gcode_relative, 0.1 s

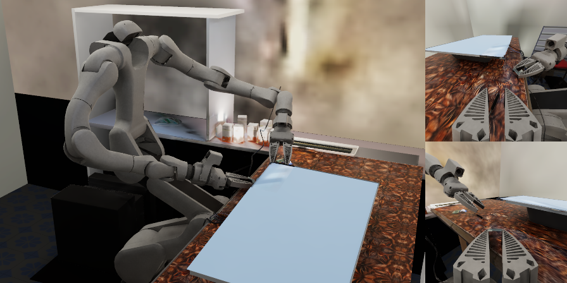R 522 -34 16, 82 50 -28, 52 -85 1, 34. L 601 105 50, 14 -81 -57, -99 -17 0, 45. Camera 961 -1667 803, -32 88 -34, 94 34 0

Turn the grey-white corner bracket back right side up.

T1 G91 G1 X-0.2 Y0.0 Z0.5 A0.0 B0.0 C0.0 S63.7
T2 G91 G1 X0.0 Y0.0 Z0.0 A0.0 B0.0 C0.0 S44.7
